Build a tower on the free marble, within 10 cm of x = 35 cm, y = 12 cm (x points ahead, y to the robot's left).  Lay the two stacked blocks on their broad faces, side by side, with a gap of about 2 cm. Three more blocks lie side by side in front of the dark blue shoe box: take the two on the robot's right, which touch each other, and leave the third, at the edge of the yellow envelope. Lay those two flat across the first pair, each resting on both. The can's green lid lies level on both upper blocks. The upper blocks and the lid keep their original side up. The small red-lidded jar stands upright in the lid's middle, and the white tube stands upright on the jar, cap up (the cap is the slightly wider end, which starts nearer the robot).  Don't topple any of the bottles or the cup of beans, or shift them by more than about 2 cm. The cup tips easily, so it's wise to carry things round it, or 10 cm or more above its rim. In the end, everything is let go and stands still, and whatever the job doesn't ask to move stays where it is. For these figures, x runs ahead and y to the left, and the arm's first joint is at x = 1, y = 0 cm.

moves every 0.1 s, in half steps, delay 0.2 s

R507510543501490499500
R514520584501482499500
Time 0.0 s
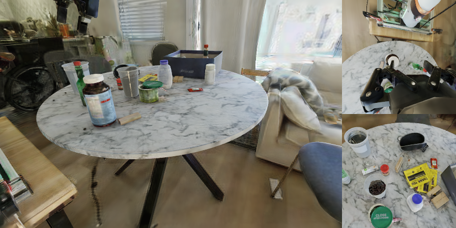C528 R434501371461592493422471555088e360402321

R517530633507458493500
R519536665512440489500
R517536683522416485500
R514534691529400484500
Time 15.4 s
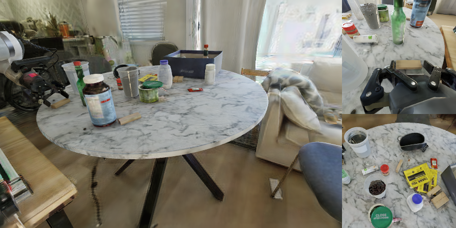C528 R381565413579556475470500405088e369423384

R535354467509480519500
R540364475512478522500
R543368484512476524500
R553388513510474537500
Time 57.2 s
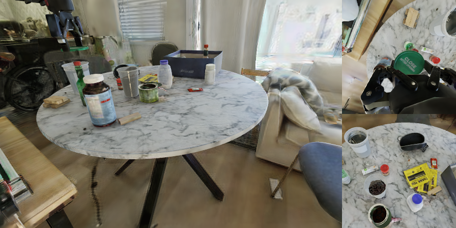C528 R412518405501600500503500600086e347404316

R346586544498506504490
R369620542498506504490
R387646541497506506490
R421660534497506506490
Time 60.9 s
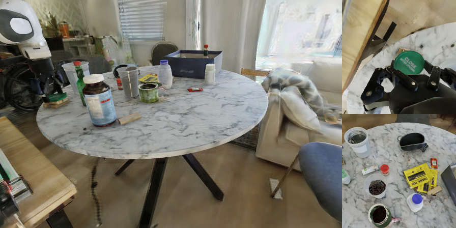C528 R374565415501600499505500600086e365405354

R497504497
R497502497
R499502496
R500496497
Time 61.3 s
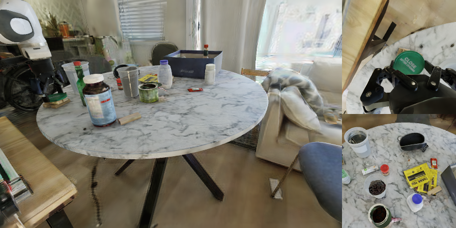C528 R374566415500600500505500600088e366405354

R501492499
R503454492502498496500
R503418486502496493500
R503372489504498496500
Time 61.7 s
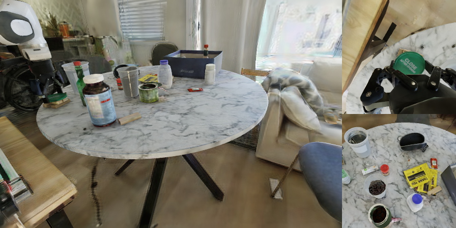C528 R373566415500600500505500600088e365405353

R500334492504498499500
R521322496503500503500
R544322502498502504500
R585360535496504504500
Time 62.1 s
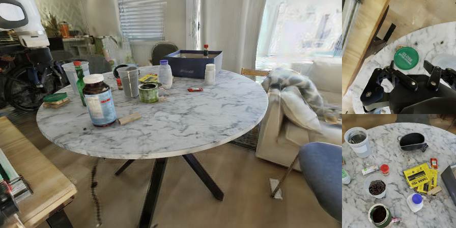C528 R375553416499600500507500600088e357403341

R614398565490506504500
R636440597490508501482
R644470622490508501482
R643500635493506504484
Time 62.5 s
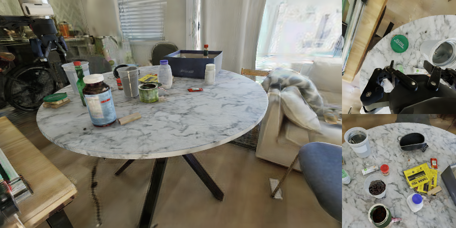C528 R388532422500600500510500599087e352402329

R641520639493504504494
R641542633496500504500
R640556629497496503500
R627572613
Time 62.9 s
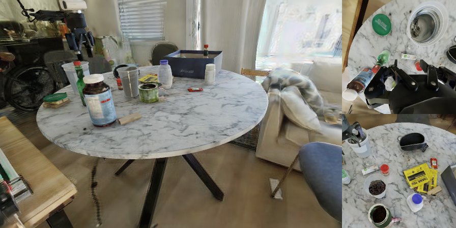C528 R410530439501600500514500599070e365404346

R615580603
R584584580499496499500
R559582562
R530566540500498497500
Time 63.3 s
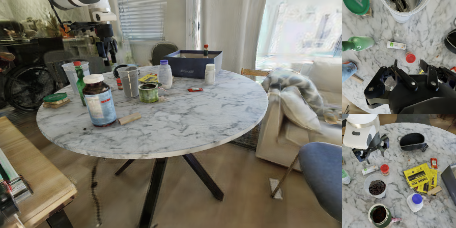C528 R430540453500600499514501599070e382412363

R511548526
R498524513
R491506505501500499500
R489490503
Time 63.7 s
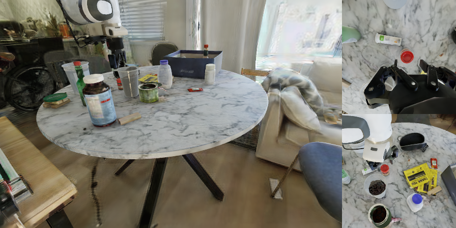C528 R436553457500600499514501599070e390420371

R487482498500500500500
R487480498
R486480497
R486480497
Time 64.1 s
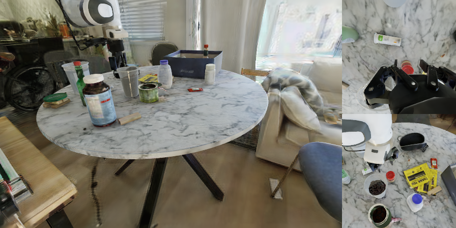C528 R436555458500600499514501599070e390421372

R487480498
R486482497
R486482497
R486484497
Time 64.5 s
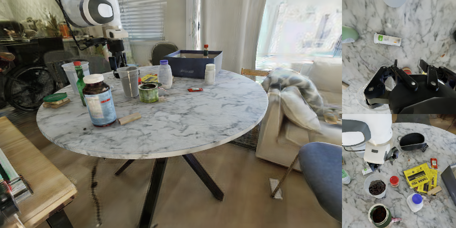C528 R436555458500600499514500599070e390421372

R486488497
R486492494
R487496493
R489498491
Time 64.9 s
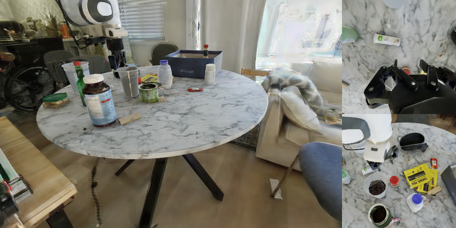C528 R435553458501600500513500599070e390420372

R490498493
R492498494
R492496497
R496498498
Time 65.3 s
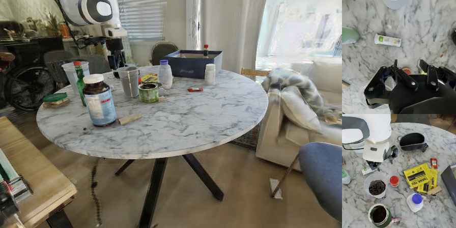C528 R435553458501600500513500599070e389420372

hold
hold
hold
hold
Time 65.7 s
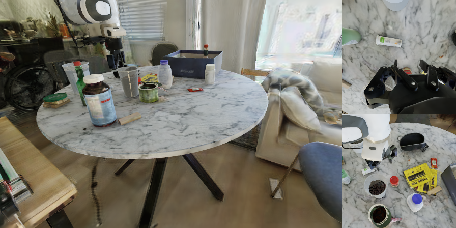C528 R434553457500600499513501599070e389419371

R512496533501494504500
R524494566501488507500
R526486608501468510500
R525486642501452513500
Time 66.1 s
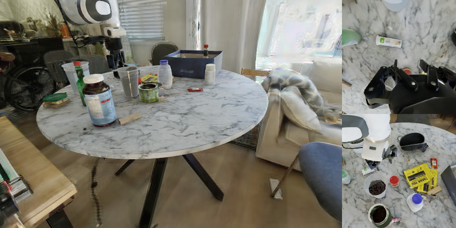C528 R434552458500600499513501599070e389420372

R518486655500430517500
R515488655500416520500
R532480624500412520500
R552470595500412520500
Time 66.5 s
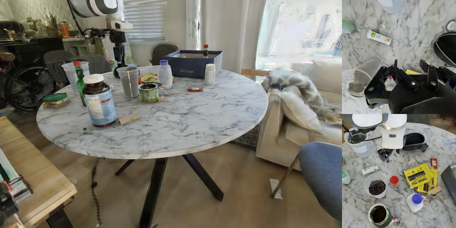C528 R434546473495600498488502599070e393426377

R576468533495406518500
R591466488492400518500
R589484426488394514500
R579502383484390512500
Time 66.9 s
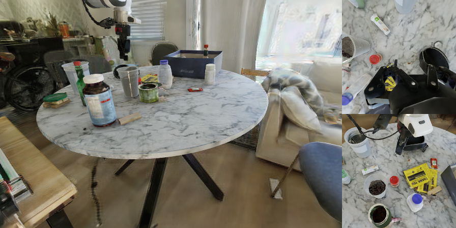C528 R436538483487599491444500583070e398435384

R564540370486394508500
R548566368486398505500
R542582391487416501500
R544590416492434497500
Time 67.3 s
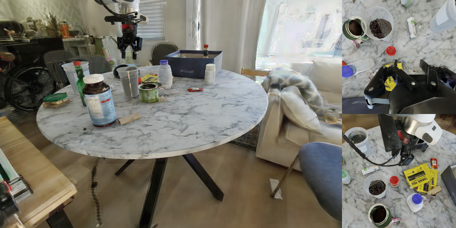C528 R446538468488596477410499543070e402437382

R551574455499458496500
R556558483502478496500
R552536500502490496500
R545526510502498496500
